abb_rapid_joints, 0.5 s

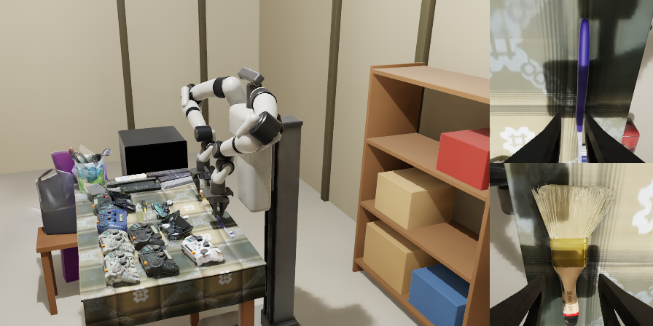R joints -65 58 -99 -148 39 75 -2, 209 -105 46, -1 0 -100, 100 -1 -1, 46. L joints -76 65 -107 -146 26 64 -18, 223 137 46, -1 0 -100, -100 0 1, 20. Torso joints 659. Base. Camera 689 1664 830, -33 -88 -34, -94 35 0
T_ROB_R: MoveAbsJ [-64.9,57.5,-99.0,-147.9,38.7,74.5,-2.5], vmax, fine, tool0;
T_ROB_R: g_MoveTo 46.3;
T_ROB_L: MoveAbsJ [-75.6,64.7,-106.8,-145.8,25.8,64.1,-17.5], vmax, fine, tool0;
T_ROB_L: g_MoveTo 20.0;
Set_torso [658.9];
Set_base [0.0,0.0,0.0];

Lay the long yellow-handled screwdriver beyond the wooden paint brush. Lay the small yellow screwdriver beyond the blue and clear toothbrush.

T_ROB_R: MoveAbsJ [-78.7,54.5,-94.7,-136.5,36.7,65.7,-18.9], vmax, fine, tool0;
T_ROB_R: g_MoveTo 35.8;
T_ROB_L: MoveAbsJ [-84.1,62.0,-99.4,-132.0,24.0,54.3,-31.0], vmax, fine, tool0;
T_ROB_L: g_MoveTo 20.5;
Set_base [-0.2,0.0,0.0];
